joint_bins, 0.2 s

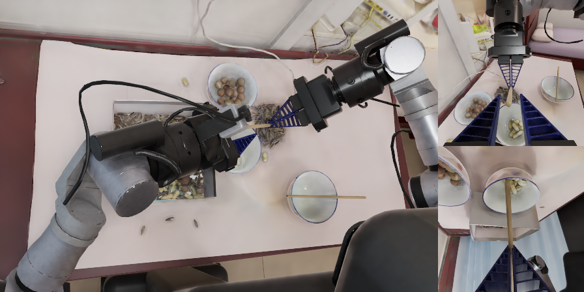R joints -51 -52 30 -73 -107 92 3, 362 -145 189, -23 62 -75, -94 -34 1, 5. L joints -12 25 -17 -131 64 57 122, 329 -56 269, 34 -90 -27, -94 -35 0, 31. Camera 150 201 862, 22 -30 -93, -7 -95 29

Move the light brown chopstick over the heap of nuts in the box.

125 125 136 130 121 124 126 0 127 126 126 131 125 127 129 78
